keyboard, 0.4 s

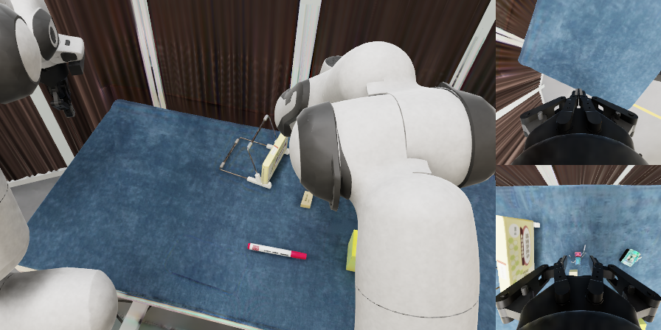R 198 804 702, 0 100 1, 96 0 -29, 47. L -460 668 770, -1 100 0, 22 1 -98, 1. Camera 872, 0 75 66, 100 0 0

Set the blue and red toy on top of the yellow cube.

R> f18 w2 L> x1
